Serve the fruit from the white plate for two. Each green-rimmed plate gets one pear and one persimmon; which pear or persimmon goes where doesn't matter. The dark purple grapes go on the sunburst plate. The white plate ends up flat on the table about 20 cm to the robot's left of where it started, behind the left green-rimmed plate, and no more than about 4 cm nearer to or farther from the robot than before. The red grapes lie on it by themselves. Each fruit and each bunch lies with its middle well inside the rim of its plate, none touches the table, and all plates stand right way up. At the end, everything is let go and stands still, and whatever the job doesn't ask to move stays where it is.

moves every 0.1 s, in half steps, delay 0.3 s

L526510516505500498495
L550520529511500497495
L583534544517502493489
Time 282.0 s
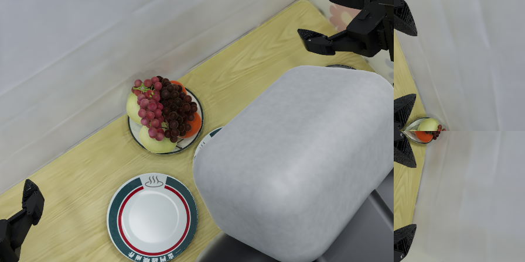C571 R555695379440556557568497574092e608689272 L416697294481556580597498525093e486689196

L597540552521502491490
L604548551516502483489
L604554544506502480492
L606546552500502470500
L609544556492504460500e485516528
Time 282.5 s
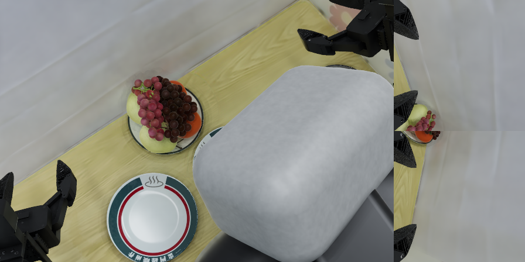C571 R555695379440556557568497574092e608689272 L434703305483545588597490524081e499687193

L602536559489504460500
L595532560492504464500
L594532557492504464500
L588536551489504465500
L562526540494502474500
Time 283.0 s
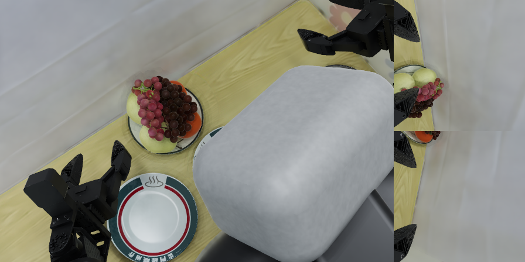C571 R555695379440556557568497574092e608689272 L460714319499552585589462524076e500688196

L540520526496502482500
L518510512498500492500
L506502506
hold
hold
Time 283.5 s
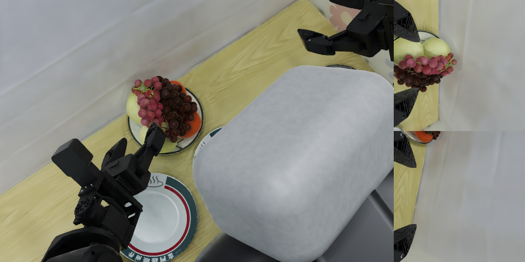C571 R555695379440556557568497574092e608689272 L474720327512556582580446526076e496691204

hold
L510520519501502498500
L519544537501504498500
L523560555e458508519
L520560569e453510534
L516546556
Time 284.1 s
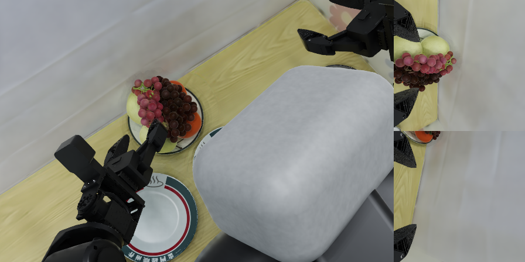C571 R555695379440556557568497574092e608689272 L475724331512555582580445525076e495691206

L512530538
L504514518499502502460e468502505
L502504508500500500460e460500494
L496506498499500502460
L501504498499502502460
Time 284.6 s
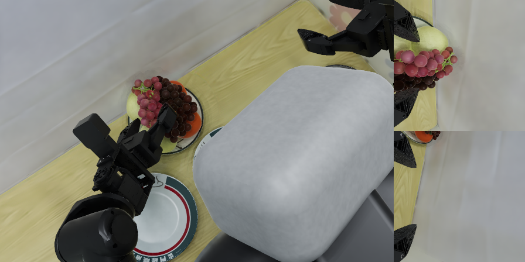C571 R555695379440556557568497574092e608689272 L479732343514555582580444524070e488693211

L499504497499502502460
L499504497498500499463
L499504497498500499463
L499504497500500500463
hold
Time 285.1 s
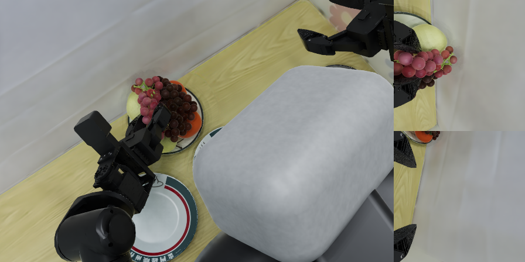C571 R555695379440556557568497574092e608689272 L479733343514555582580445524038e484693210

hold
hold
hold
R475512487496508503500 L500472500
R452524475495516504500 L500442500
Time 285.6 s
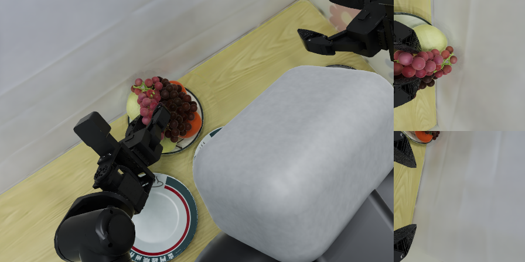C571 R555695379440556557568497574092e606689270 L478733343514555582580445524038e484693210

R416536453493520510500 L478418490502494501490
R405544445490524510500 L455408478504486500490e487498486
R393548436489524512500 L428440457504478500490e480490453
R400550437488528510500 L410476439501476503490
R395556433487524502500 L407494428499474502490
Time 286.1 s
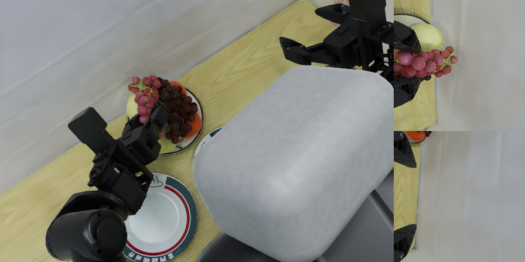C571 R543701373448556564579503562092e600689264 L476721339511557582579445528037e485692209

R387562426485518494500 L408488431502472501490
R380562423484510492500 L408488431502472501490e490472425
R382550433487504491500 L408488431502474501490e481468424
R392546443488504489500 L410492427499474502490
R395544446490504490500 L411490430500474500490
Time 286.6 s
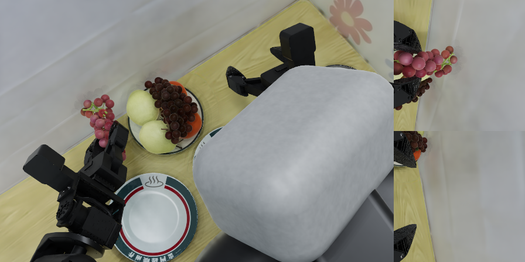C571 R521714360462563568589506545092e596689260 L453717323492556582570445545037e485689195

R400544449490504490500 L414488436502474501490e498470449
R406544447490504490500 L418488441502476501490e491468450
R429530462492502494500 L447494456501486503490
R451520474496500495500e479504539 L465494472502490501490
R478506490e491502525 L485492490
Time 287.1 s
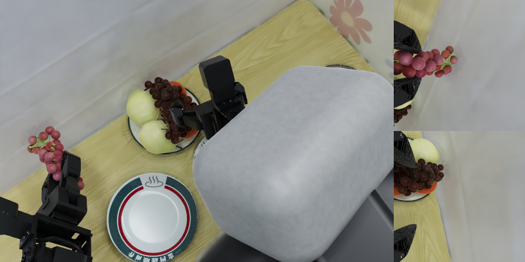C571 R497725347473573563593501538092e587692270 L432716306474557578559446559037e484682182

R490502497 L494492499e490494493
L500492504e489494492
L503494504
L503496504
L501494503
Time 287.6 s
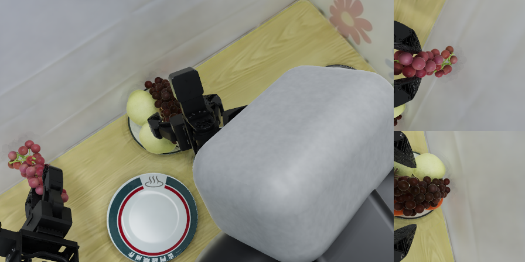C571 R491728344475574562593500538092e583693276 L427716302470557577557446562037e483680178

L499494502
L499496502
hold
hold
hold
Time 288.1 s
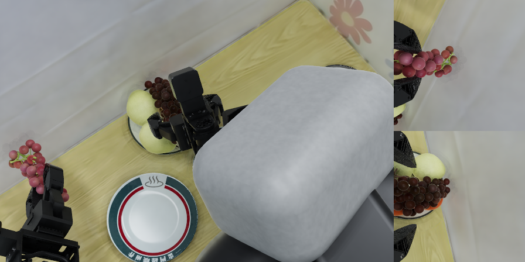C571 R491728344475574562593500538092e584693277 L428716303470556577557446562037e482679178

hold
R500522500500498500500
R502542501500496500500
R501556512e529500538
R496558520e521500550
R493542526
R491526518
R494510511500498500460
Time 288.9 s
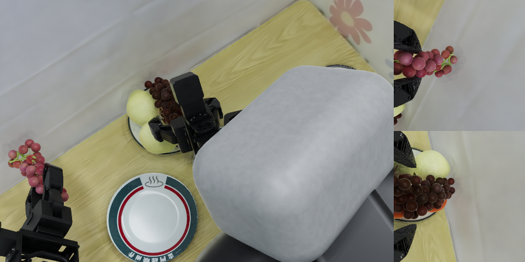C571 R491737346474574561592501539092e587693281 L428715303470556577557446562037e482679178

R497504505500498500460e514496537
R499500502500500500460e513496534
R503502504504498497460
R503504499501500498460
R503504499500500500460
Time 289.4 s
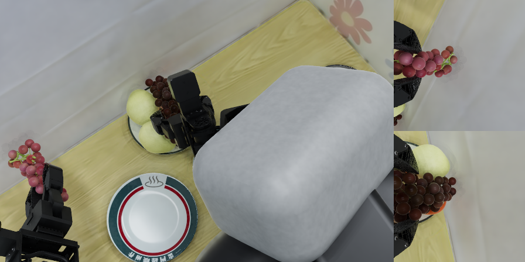C571 R489740348473574561592501540074e588693287 L428715303470556577557446562037e482679178

R504502500
hold
hold
hold
hold
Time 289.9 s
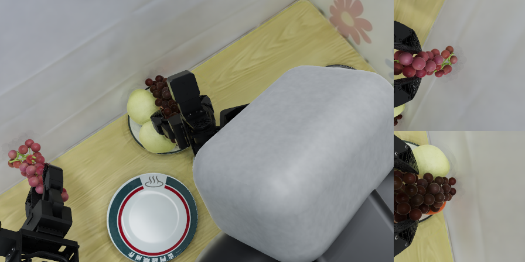C571 R489740348472574561591501540073e589693289 L428715303470556577557446562037e482679178

R500470500
R500440500
R517418507
R542412511503498506490
R580450515503496506490e588486509
R602484513503494506490e623474500
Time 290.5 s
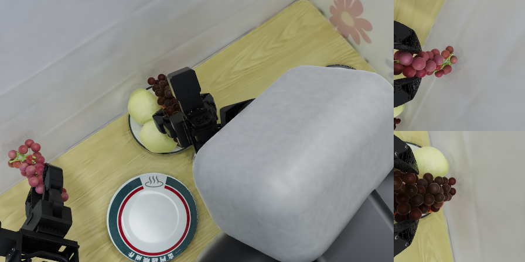C571 R492732348473575561591500541073e593692289 L428715303470556577557446562037e482679178

R616502512504494505490
R615502509503494506490
R617504510503494504490
R617502510503494504490e626418472
R615502509503494504490e617404463
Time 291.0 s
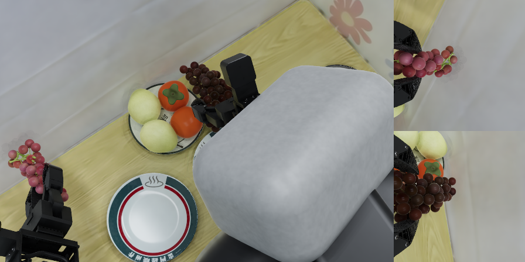C571 R516727351466572561589504545073e617683288 L428715303470556577557446562037e482679178

R620504509503496504490
R620506509504496502490
R621508508504494502490
R622508506502494501490
R625512508502494501490e537406434
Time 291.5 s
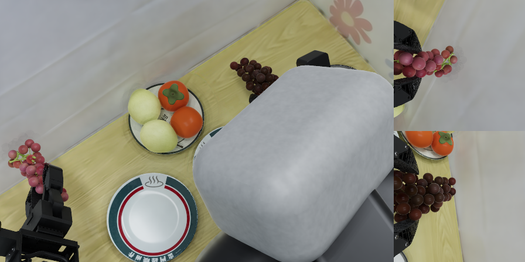C571 R544727354460568561586506550073e645661281 L428715303470556577557446562037e482679178

R624510509502496501490e521424427
R628510511502498501490
R614526511504496502490
R608548510504496502490
R571574504
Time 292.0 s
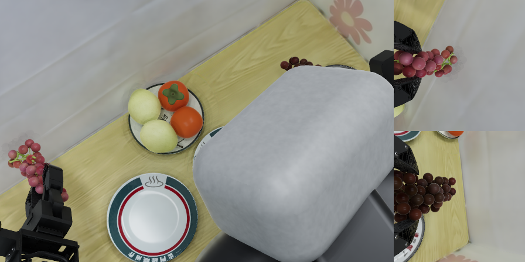C571 R572729356453565560583509555073e655641269 L428715303470556577557446562037e482679178

R536590501e477564492
R503568499e479562493
R494540503
R490514506
R490504502
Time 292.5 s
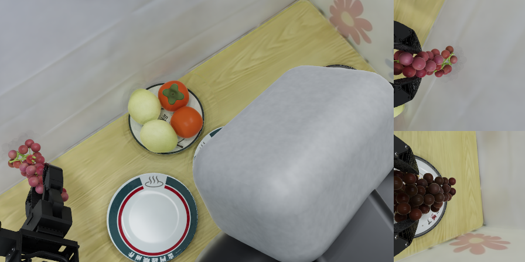C571 R589746357452565559582508557073e653642265 L428715303470556577557446562037e482679178

R492498502501500503520
R493498501501500503520
R494496499501500503517
R494496499499498502509
R494498499
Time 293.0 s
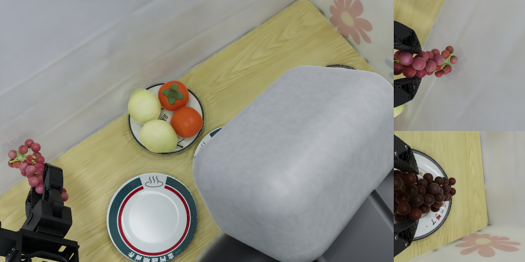C571 R588748358452564560582508556083e652646265 L428715303470556577557446562037e482679178

hold
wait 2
R507470490
R516442479
R485436465503492495500
R448444457503484490500
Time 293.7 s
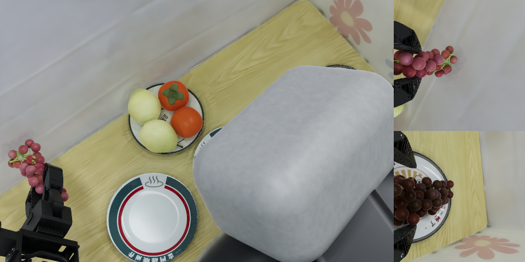C571 R588746357451564559582510557092e652644264 L428715303470556577557446562037e482679178

R409464458503478490500e504488505
R394482466506476489500e500518521
R382490471506476489500
R377492471506474489500
R376490470505474491500
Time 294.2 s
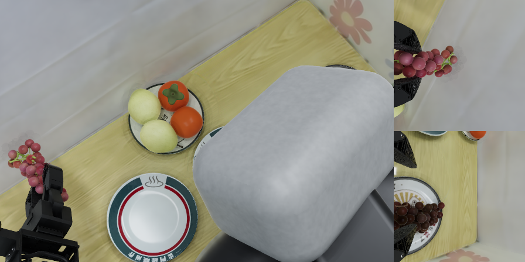C571 R574735348449566555574501567092e654638265 L428715303470556577557446562037e482679178

R378490469505474491500e481566560
R376490473506474492500e468580560
R374490473506476494500
R374492473506478494500
R374492473506478494500
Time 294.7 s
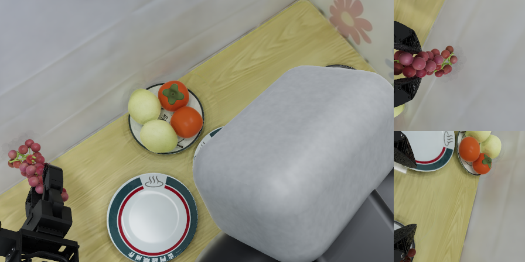C571 R546735340446571546557491581092e650652279 L428715303470556577557446562037e482679178

R371492474506478494500
R371492474506478494500
R373494475506480494500e379588535
R375496474506480494500e373574534
R381496473505480496500
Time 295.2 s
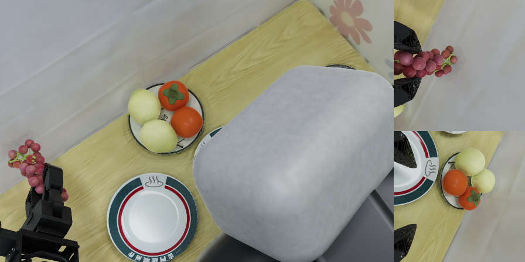C571 R517736333445574538540484590092e631674292 L428715303470556577557446562037e482679178

R389498475506480494500
R421500483505486496500
R445498489504490497500
R479502498
R491500500
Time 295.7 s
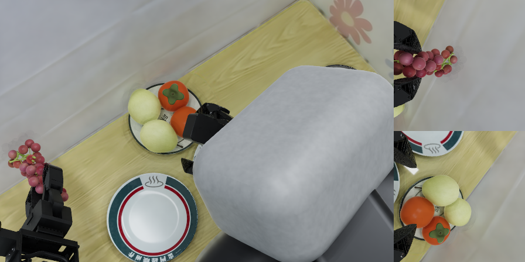C571 R491736327443576532525479595092e606688300 L428715303470556577557446562037e482679178

hold
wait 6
R486520509
R473540517
R464558524498500499500
R457564525
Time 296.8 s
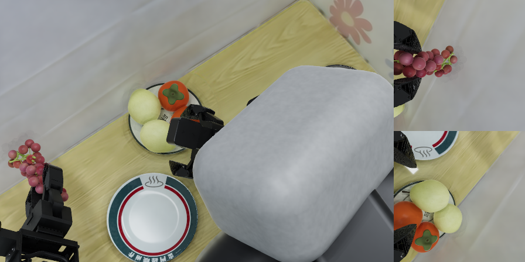C571 R487737327443576532523478595092e599689303 L428715303470556577557446562037e482679178

R468550522
R480532512
R488514505498500499460
R496504500498500499460
R498500499500500500460
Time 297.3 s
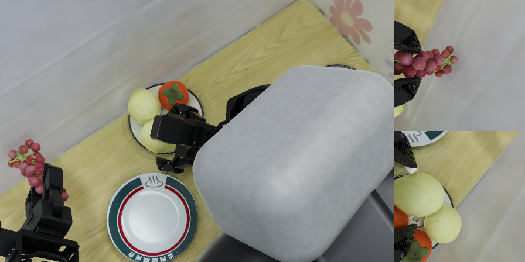C571 R479749332444577531523478595092e594688306 L428715303470556577557446562037e482679178

R500500500500500500460
R500500500500500500460
R500500500500502500460
R500466500
R498436499
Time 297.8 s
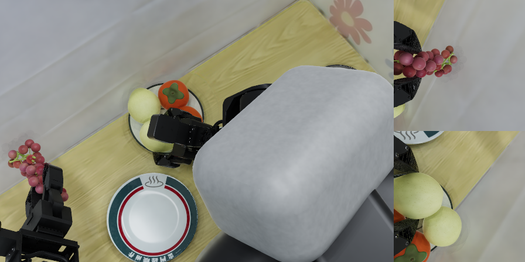C571 R479750332444577531522478595071e593688306 L428715303470556577557446562037e482679178

R485420481501486503490
R481426463501472503490
R480456440501456503490
R477482424501446503490
R481500417503442499490
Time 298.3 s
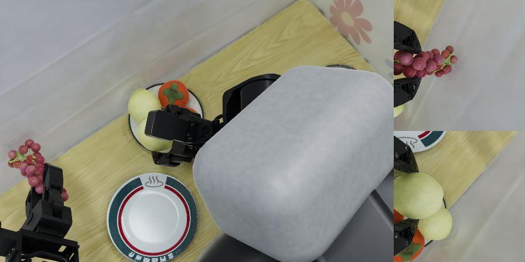C571 R478738328442578525514479597071e591686311 L428715303470556577557446562037e482679178

R480500419503440499490
R480502419503440499490
R482504423504442500490
R481504420504442500490
R483504421503442499490
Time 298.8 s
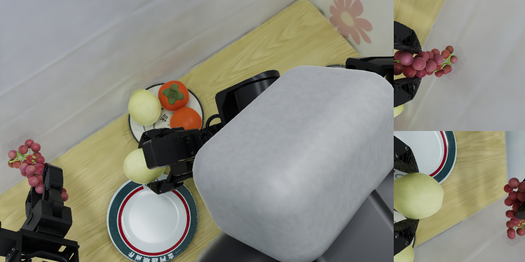C571 R472736306436577492465480591071e589676328 L428715303470556577557446562037e482679178

R481508424503442499490
R483514430503444499490
R488544450503462499490
R490572468503480499490
R501572485502492496490e489526474
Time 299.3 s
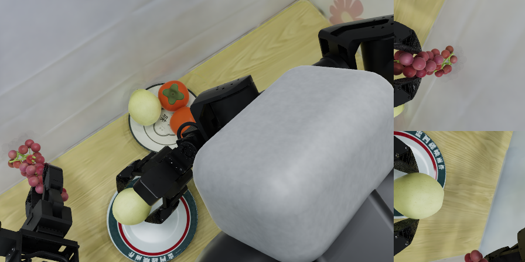C571 R467737285448576462424479561071e579668337 L428715303470556577557446562037e482679178

R505552491e499524477
R500524496
R498506499
R497498496499500502518
R496498498499500502518
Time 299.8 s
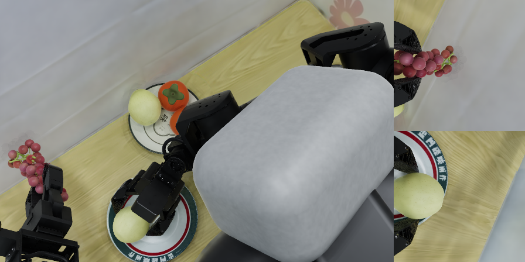C571 R466750281453578458418479554071e573670335 L428715303470556577557446562037e482679178

R498498499499500502516
R499500502500500500508
R500500500
hold
hold
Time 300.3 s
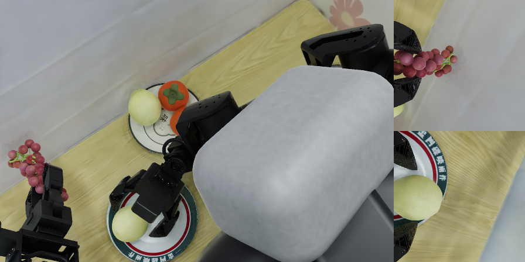C571 R466750281452577458418479554088e573670335 L428715303470556577557446562037e482679178

hold
hold
hold
hold
R508472506
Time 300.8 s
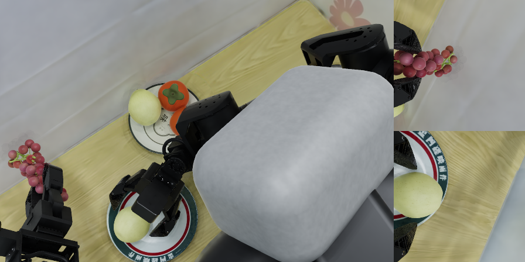C571 R466750281452577458418479554088e575670336 L428715303470556577557446562037e482679178

R517446516
R524436536499512502500
R531440548498522504500
R536460551498538504500
R537476549495548504500
R541486542494550503500e587534456
R540490548494552503500e581538446
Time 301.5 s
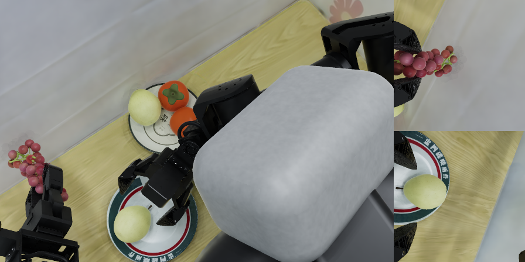C571 R472737290445576466428477566088e585668337 L428715303470556577557446562037e482679178

R537492545493554505500
R539498546494554503500
R541500547492552502500
R542502549491552504500
R548508559494554503500
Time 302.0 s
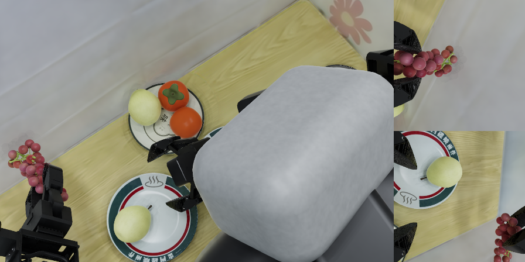C571 R481734303432573493467478592088e604675326 L428715303470556577557446562037e482679178

R553512562494554503500
R556514566494552503500
R556518569494552503500
R556520569494552503500e525518407
R556524569492554502500e511520402
